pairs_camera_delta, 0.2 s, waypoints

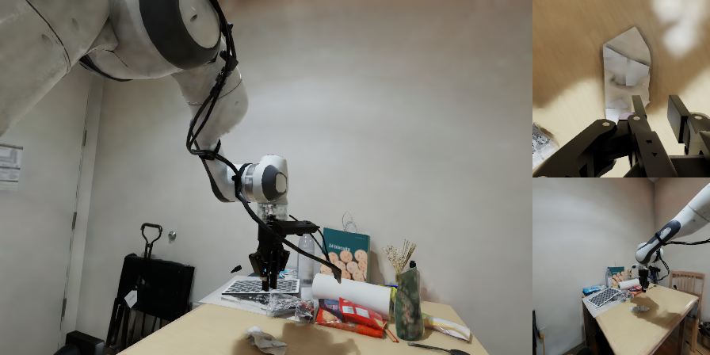R 8 289 698, -4 99 -9, -73 -10 -67, 25. Camera 396, 5 -99 9

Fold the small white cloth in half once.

position x=-1 y=+5 z=+4 rotation rx=+0.6 ry=-0.1 rz=+0.5 grip=-1
